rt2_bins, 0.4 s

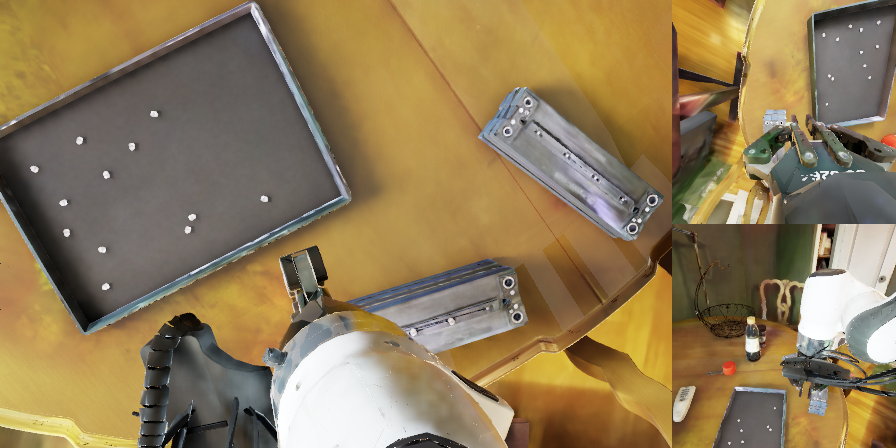R 458 154 109, 1 1 -100, 95 31 2, 22. Camera 583 223 681, -9 -15 -98, 2 -99 15

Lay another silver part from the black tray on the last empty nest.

0 137 195 111 128 127 128 191
